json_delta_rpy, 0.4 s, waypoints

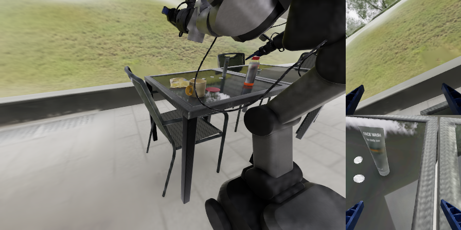R 433 -307 145, 78 23 -58, 26 -96 -3, 102. L 470 322 368, 99 -1 17, 7 -90 -44, 102. Camera -294 635 249, 81 -32 -49, -38 -92 -2

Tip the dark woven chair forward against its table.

{"left": {"position": {"x": -15.9, "y": 84.1, "z": -98.6}, "rotation": {"roll": 14.4, "pitch": 13.1, "yaw": 21.4}}}
